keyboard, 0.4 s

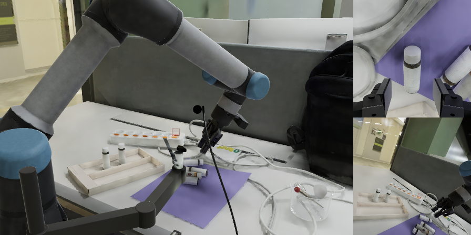R 94 488 1094, -49 87 -5, 11 0 -99, 42. Camera 566, 0 33 94, 100 0 0

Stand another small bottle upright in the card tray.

-
